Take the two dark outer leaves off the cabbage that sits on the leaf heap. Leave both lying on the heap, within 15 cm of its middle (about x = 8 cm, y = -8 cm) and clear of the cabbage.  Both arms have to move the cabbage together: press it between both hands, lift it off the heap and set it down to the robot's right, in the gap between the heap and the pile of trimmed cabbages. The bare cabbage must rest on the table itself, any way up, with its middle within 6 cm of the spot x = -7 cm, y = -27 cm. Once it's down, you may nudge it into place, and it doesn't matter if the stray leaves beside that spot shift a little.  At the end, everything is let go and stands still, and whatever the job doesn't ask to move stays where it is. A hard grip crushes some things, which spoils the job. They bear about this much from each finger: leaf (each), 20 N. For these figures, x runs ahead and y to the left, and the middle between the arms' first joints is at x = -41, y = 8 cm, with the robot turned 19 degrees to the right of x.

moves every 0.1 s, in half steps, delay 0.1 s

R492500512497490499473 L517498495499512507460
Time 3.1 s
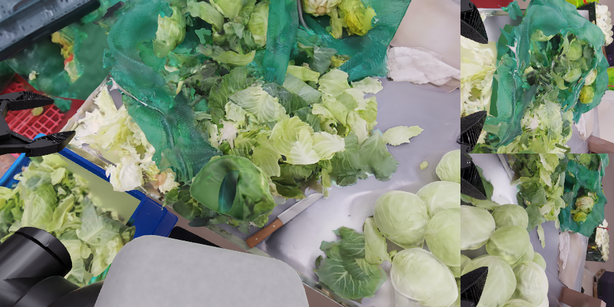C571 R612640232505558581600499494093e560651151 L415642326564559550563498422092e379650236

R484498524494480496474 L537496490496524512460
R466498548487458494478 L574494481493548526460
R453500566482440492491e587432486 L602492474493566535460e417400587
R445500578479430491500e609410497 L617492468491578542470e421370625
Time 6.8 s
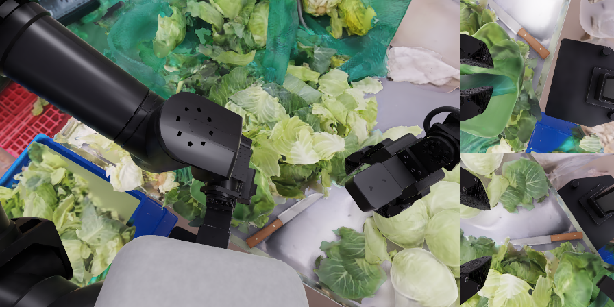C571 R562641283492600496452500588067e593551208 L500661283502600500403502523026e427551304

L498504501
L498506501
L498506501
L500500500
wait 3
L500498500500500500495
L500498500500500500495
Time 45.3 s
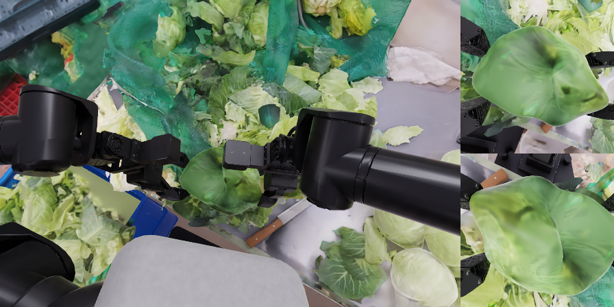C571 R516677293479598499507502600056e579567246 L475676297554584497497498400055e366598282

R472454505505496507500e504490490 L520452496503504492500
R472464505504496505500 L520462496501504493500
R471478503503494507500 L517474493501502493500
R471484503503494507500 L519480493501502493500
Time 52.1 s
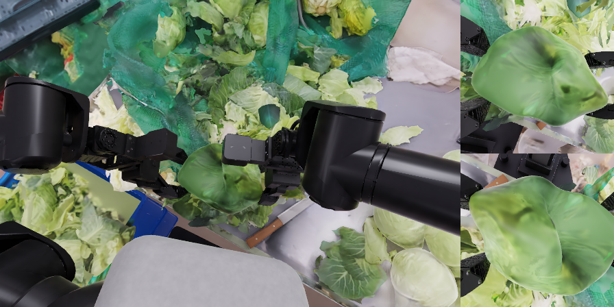C571 R516672293479598500507502600056e580565244 L475671297554584498497499400056e365598282

R474488504503496507500 L519486493500504494500
R474488504503496507500 L517486495501504493500
R474488504503496507500 L517486495500502494500
R474488504502496506500 L519486493500502494500
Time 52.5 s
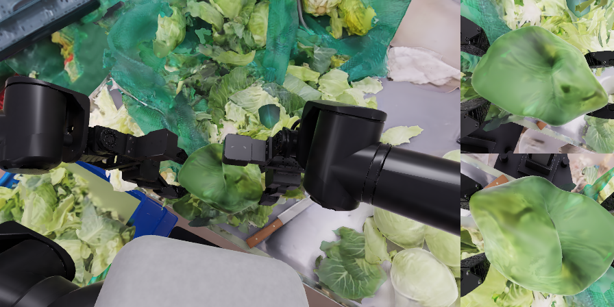C571 R516672294479598500507502600056e580565244 L476671297554584498496500400056e366598282

R473488502502494506500 L519486493500502494500
R473488502502494506500 L517486493500502494500
R473488502502496506500 L517486493500502494500
R482484503502492506500 L528482489500500494500
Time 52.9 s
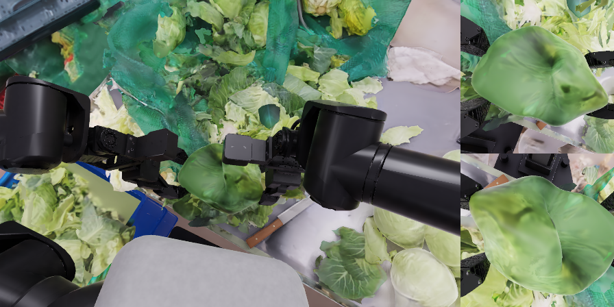C571 R516672294479598500507502600056e581565243 L476671297554584498497500400056e366596283

R492482501502490506500 L537478485500498494500
R516474502503486507500 L559472481501494493500
R533470502503480507500 L578466475501488493500
R551472499502474506500 L599468467501482493500
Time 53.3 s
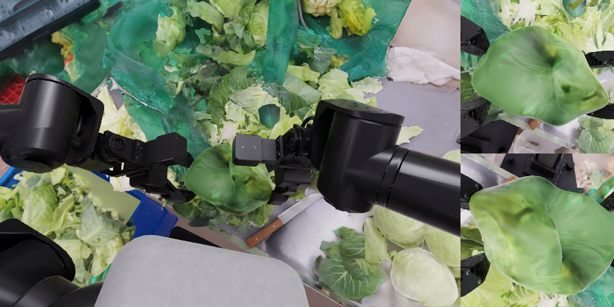C571 R522670293479598498501502600056e583565240 L481669294554584501503500400056e372591289

R561474497502470506500 L611472460500476494500
R568480497500468506500 L618476457500474494500
R568482497500466506500 L621478458502474495500
R568488497500466506500e535532464 L623482463504474494500
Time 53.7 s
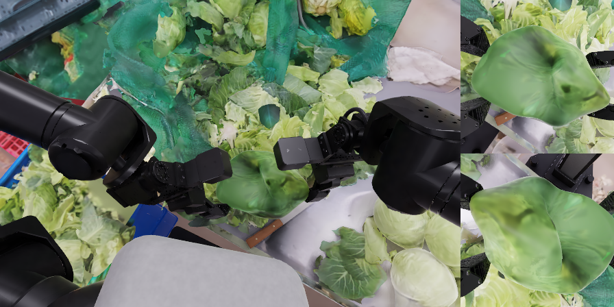C571 R542666294480598494478501597056e592567230 L503666285552584513525500403056e400578307

R569494500500466506500e531538475 L625486469503474492500
R568502507499468507500 L628492481503472492500
R570508513498468505500 L631494488503470492500
R571514517498468505500 L635494493503470492500
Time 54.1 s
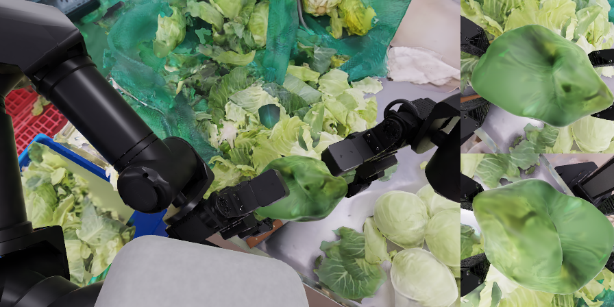C571 R561666296480598490455500589056e597574227 L524668279547584525545501411056e433578314

R569516517497470503500 L635496498503470492500
R563518518497472503500 L627498501503472490500e619544474
R556522516498474505500 L620500503501474491500e601546468
R544536513498480505500 L605514509501478491500
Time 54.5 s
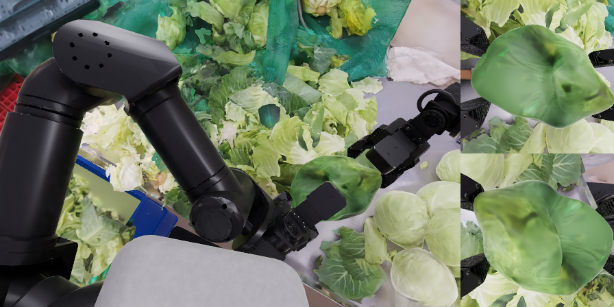C571 R578669300483597485439501579056e595582233 L545671277542584534561502421056e459586311

R533546513499484503500 L590524515503484492500
R515554509500490504500 L568532518503490492500
R505558507498494505500 L554536521503492492500
R495556504498496505500 L541534522501494493500e510550494
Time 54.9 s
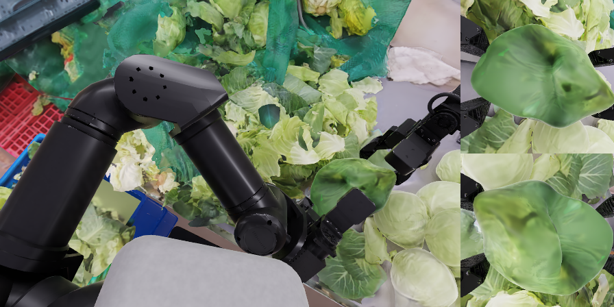C571 R587677302485598484434502575056e592590239 L555680277540584537565502424056e469593306

R488554503500496504500 L532532521501496493500
R483546500500496506500 L528524521503496492500
R480540499500496506500 L525520520503496492500
R478532500500496504500 L523512519501496493500
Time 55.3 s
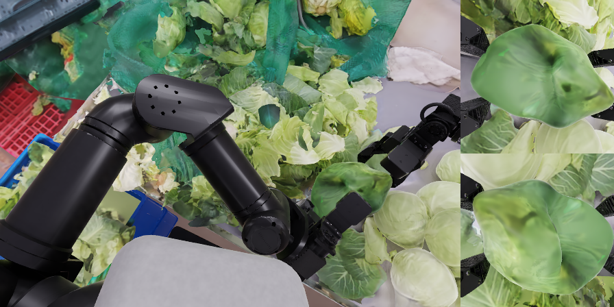C571 R589688303484597484435502576057e588599243 L557690277540584537566502425056e471603305

R478528500498494505500 L523506519503496492500
R480520497498494505500e489526509 L523498519503498492500e493526499
R477520496e494516502 L520496518502498495500
R475512497500496506500 L518490519501496493500
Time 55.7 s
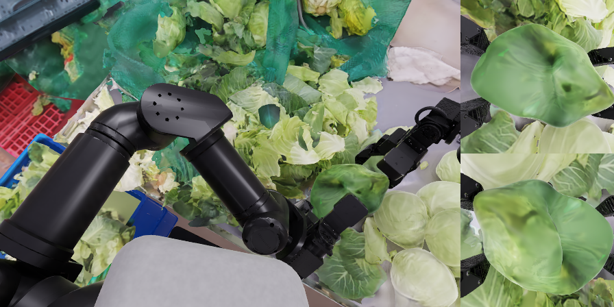C571 R589691303485597484434502575057e586602245 L558693277540584537566501424056e470608304

R476508499500496506500 L518486519501496493500
R475506497500496504500 L516486519502496495500
R475506497500496504500 L516484519504496494500
R475506497498496505500 L518484519504496494500
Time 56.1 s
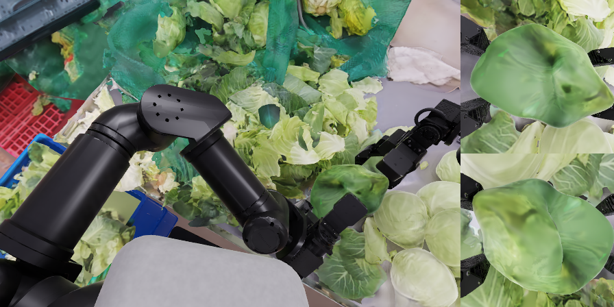C571 R590691303485598484434502576057e586602245 L558694277540584536566501425056e470609304

R475506497498496505500 L518484519502496495500
R476506499500494506500 L518484519501496493500
R476506499500494506500 L518484519501496493500
R476506499500496504500 L516484519503496492500
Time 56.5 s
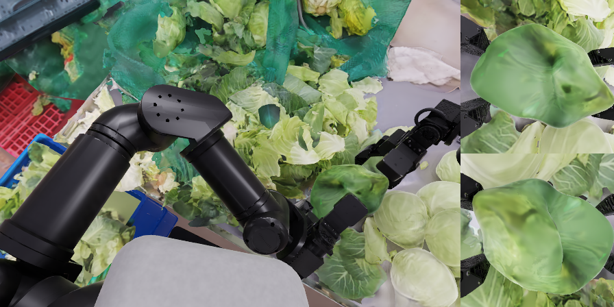C571 R589691303484597484434501575057e586602245 L558694277540584537566501425056e470609304

R475506497498496505500 L516484519504496494500
R475504497498496505500 L516484519502496495500
R475504497500496504500 L516484519502498495500
R475504497500494504500 L516484519502498495500
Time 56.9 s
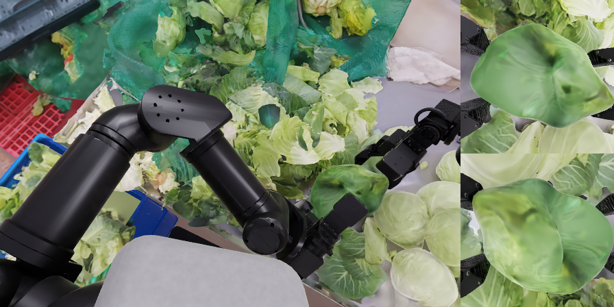C571 R589691303484597484435502576057e586603245 L558694277540584537566501425056e470609304

R476504499500494506500 L519484520504496494500
R476504499500494506500 L519484520503496492500
R476506499498496505500 L517484521501496493500
R476506499498496505500 L517484521501496493500
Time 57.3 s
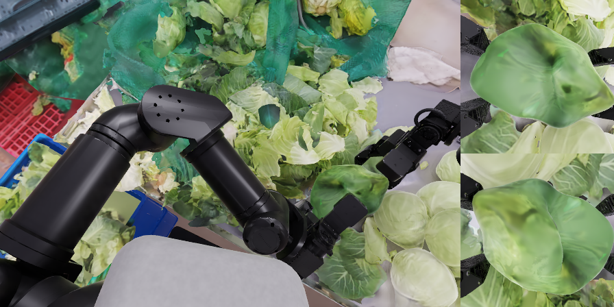C571 R589691303484597484434502575057e586602245 L558694277540584536566501425056e470609304

R476504499500496504500 L516484519504496494500
R476504499500496506500 L516482519504496494500
R478504500500496506500 L513484516502496495500
R482504503501496504500 L510484513
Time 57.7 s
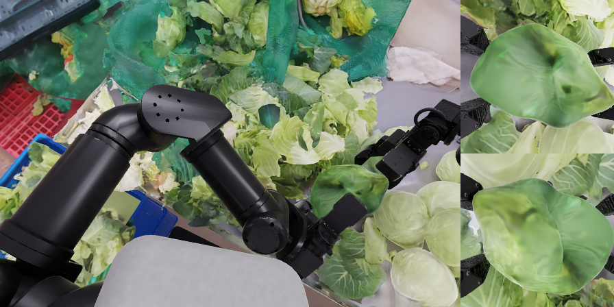C571 R589691303484597484434502575057e586603245 L558694277540584537566501425056e470609304

R489502509 L500484504497496499500
R495500515503496501500 L491484495494496502500
R507496523506498498500 L478484483492500507500e485508506
R516492530507500495500 L467486472491502510500e486508508
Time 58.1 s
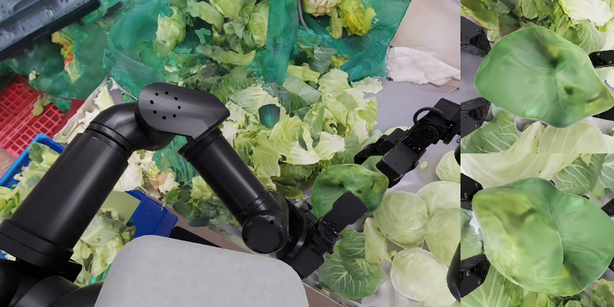C571 R589691305485598485432500574056e582605248 L556691276538586535567501426054e468608305

R523476525505502496500 L469466471488506513500
R520464518503504497500 L475442480488512513500
R514448514501506497500 L487414499489516511500
R509436511500506500500 L484408502489520511500
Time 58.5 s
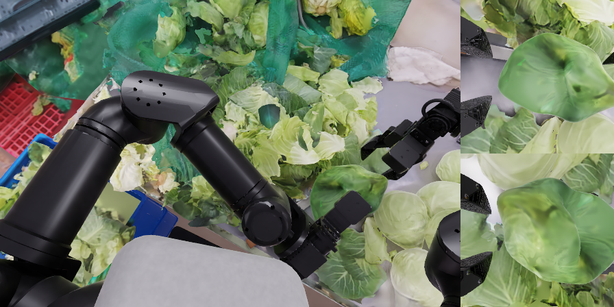C571 R593686309487598488434501575056e579606250 L549685271530592525562501421054e465604308

R509424507500510500500 L462408518496524501500
R512418502500512500500e556430456 L437416532500526496500e417416534
R518410486501520502500 L413422535502530495500e390412531
R524410480500530504500 L402422541506532493500
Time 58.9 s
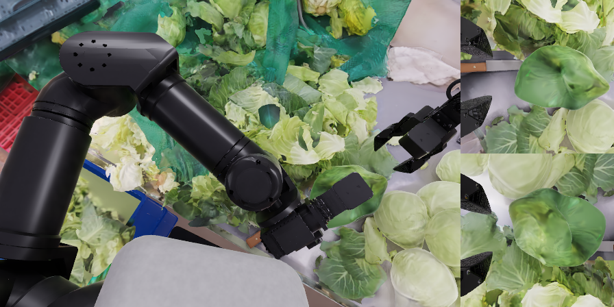C571 R595670309484598489444501583056e588594243 L536666274533593515543499410054e448589314

R531408470499532507500 L399424538504532494500
R529414471497534508500 L404422539503530492500
R526430474497528503500 L421432534503524492500
R520442479499522503500 L437444530503520492500
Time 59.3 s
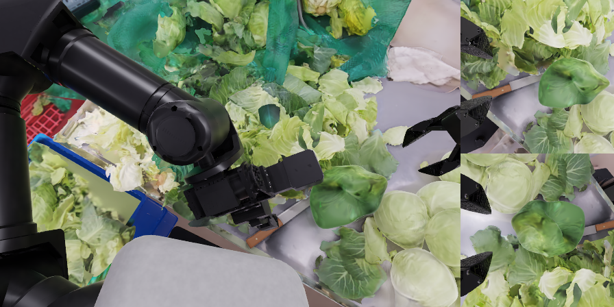C571 R601653303477597492466500594056e596584232 L516652281539592508522499402054e424579315

R511458485499514503500 L458462519502514495500e438476484
R511472489498510501500 L474472515503508497500e461480488
R505488496e497482499 L486488508
R503496497e496486501 L497494503
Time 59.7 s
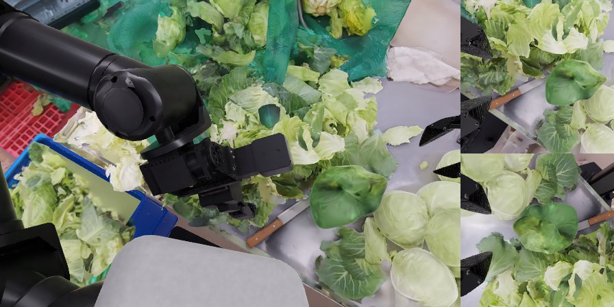C571 R603647301474596493474500597056e598580227 L510647284541591506514500401054e413576313

R506498498
hold
hold
hold
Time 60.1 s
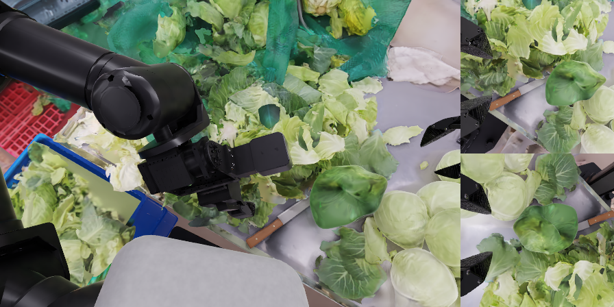C571 R603647301475597492474501597056e598579228 L510646284541591506514500401054e413576313

hold
hold
hold
hold
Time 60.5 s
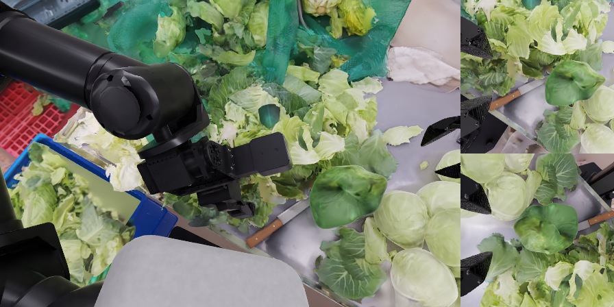C571 R603647301475597493474501597056e598579228 L510646284542591506514500401054e413576313

hold
hold
hold
hold
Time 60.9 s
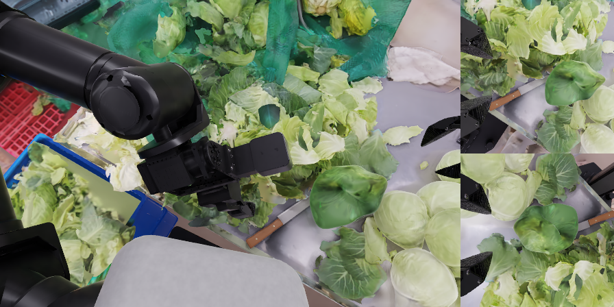C571 R603647301475597492474501597056e598579228 L510646284542591506514500401054e413576313

hold
hold
hold
hold
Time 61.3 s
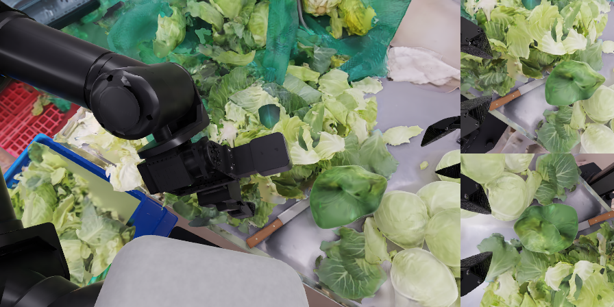C571 R603647301475597492474501597056e598579228 L510646284542591506514500401054e413576313

done
